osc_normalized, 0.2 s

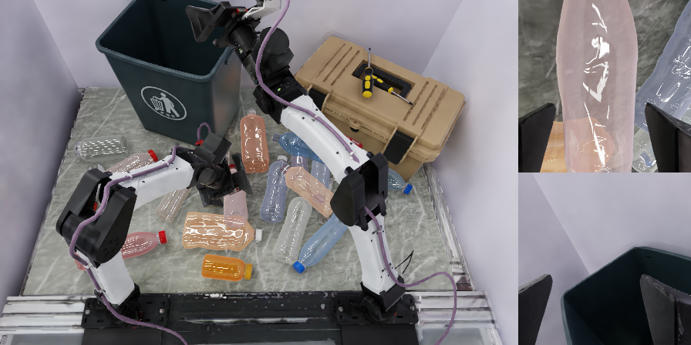R 519 94 472, 77 52 37, 64 -64 -44, 87. L 294 47 59, 30 -35 -89, 22 -88 42, 88. Camera -175 14 957, 52 -3 -85, -2 -100 3

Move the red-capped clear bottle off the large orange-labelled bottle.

[-0.073, -0.096, -0.097, -0.188, 0.127, 0.036, -0.99, -0.003, 0.000, 0.001, 0.000, 0.000, 0.000, -1.00]
